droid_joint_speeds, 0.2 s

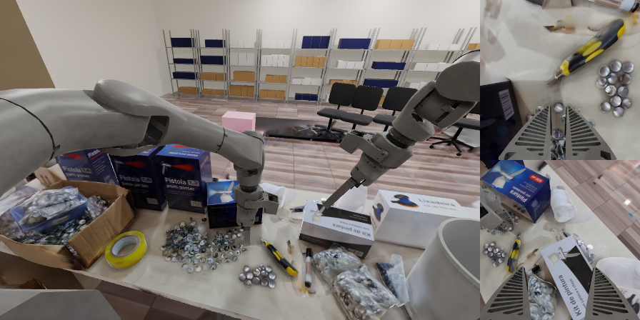R joints 3 -82 -80 -119 80 -76 14, 246 -292 223, 26 22 -94, 64 -77 0, 119. L joints -6 8 117 -80 -50 55 -39, 235 -7 28, 0 0 -100, -100 9 0, 27. Base. Camera -229 25 635, 86 -1 -51, 0 -100 1

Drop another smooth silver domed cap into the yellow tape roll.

[0.00, 0.00, 0.00, 0.00, 0.00, 0.00, 0.00, 0.01, -0.01, 0.00, 0.00, 0.01, -0.01, 0.00, 0.00, 0.76, 0.000, 0.000, 0.00]
